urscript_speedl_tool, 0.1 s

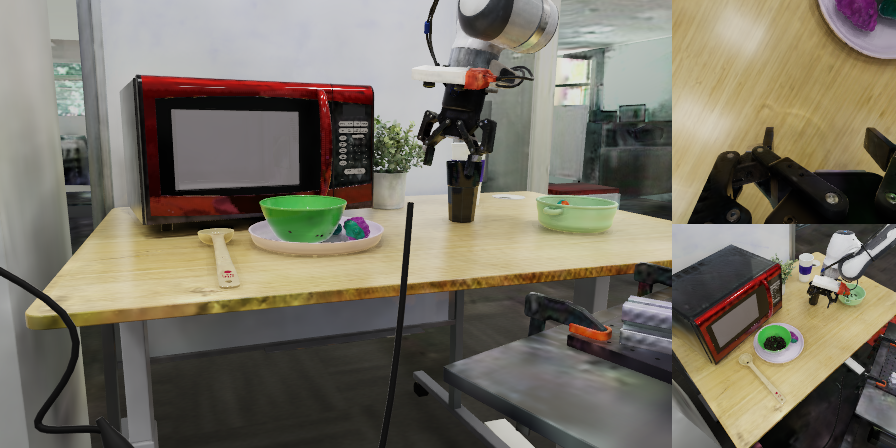R 210 94 977, -20 98 -3, -71 -12 69, 87. Camera 219, 0 20 98, 100 0 0

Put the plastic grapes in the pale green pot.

speedl(in_tool([0.129, 0.056, 0.032, 0.04, 0.16, 0.50]), a=5)
rq_move(0)
